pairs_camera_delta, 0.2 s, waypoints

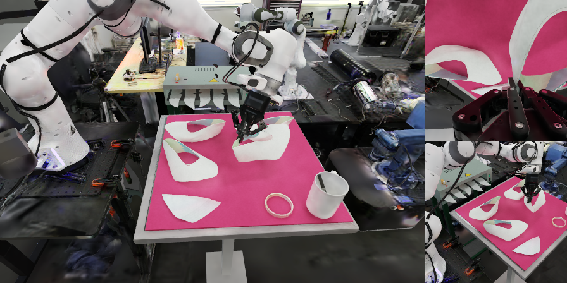R 92 -8 781, -36 88 31, 83 46 -33, 6. Camera 632, 0 -78 -63

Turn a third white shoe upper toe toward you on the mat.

position x=-3 y=-6 z=-7 rotation rx=-1.0 ry=-0.1 rz=+0.2 grip=-6
